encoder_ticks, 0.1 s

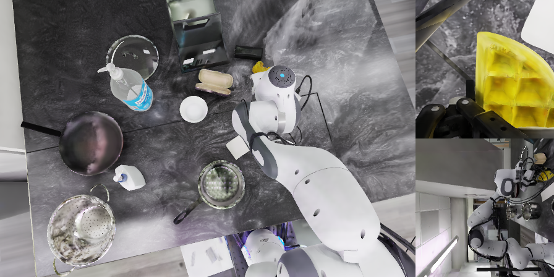R joints -14 11 6 -123 -1 134 -52, 554 -84 61, -1 1 -100, -68 73 1, 77. Camera 364 145 935, 15 -2 -99, -23 -97 -2
1885,2176,2113,648,2037,3573,1455,77

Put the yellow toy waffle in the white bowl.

1886,2174,2114,649,2034,3569,1452,38
